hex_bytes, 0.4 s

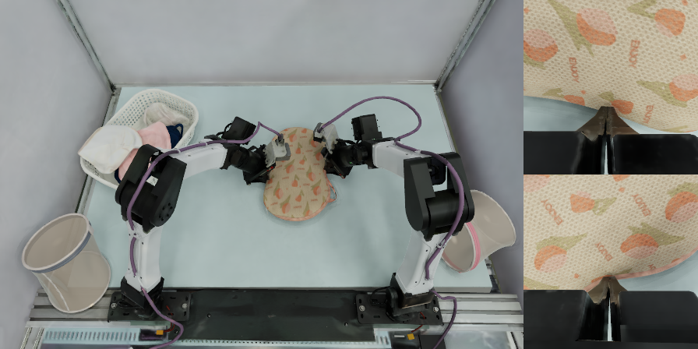R 169 929 564, -62 71 33, 48 2 88, 0. L -8 934 536, 68 73 9, 16 -3 -99, 0. Camera 963, -2 86 51, 100 2 0

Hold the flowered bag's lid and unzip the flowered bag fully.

70477B74485A7F37E3FFF84C97589A7E67F07F1FF3
